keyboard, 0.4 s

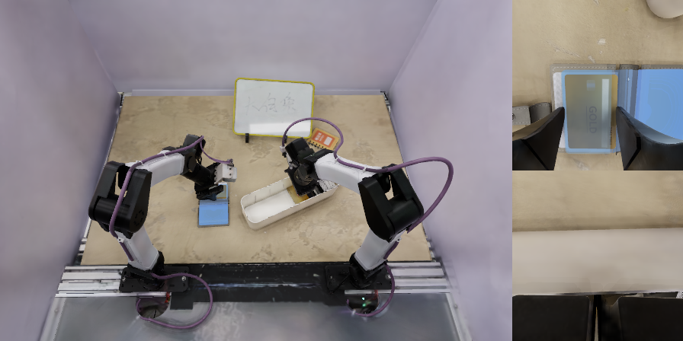R 162 931 442, -7 96 26, 92 -4 40, 0. L -135 934 449, 57 82 1, 5 -2 -100, 55. Camera 957, 1 87 49, 100 -1 0

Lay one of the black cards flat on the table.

R> a2 s1 L> x7
